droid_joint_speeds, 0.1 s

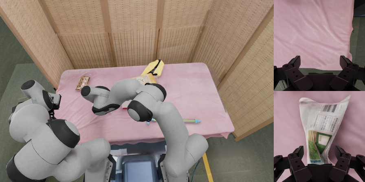R joints 38 44 16 -96 -41 136 150, 455 270 37, 28 -11 -95, -87 39 -30, 68. L joints 18 -21 26 -152 13 132 76, 284 527 205, -1 0 -100, -100 -7 1, 85. Camera -168 -22 1184, 54 2 -84, 1 -100 -1

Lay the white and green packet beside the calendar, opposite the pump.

[-0.02, -0.03, 0.01, -0.02, -0.01, 0.00, 0.02, 0.00, 0.00, 0.00, 0.00, 0.00, 0.00, 0.00, 0.00, 0.00]
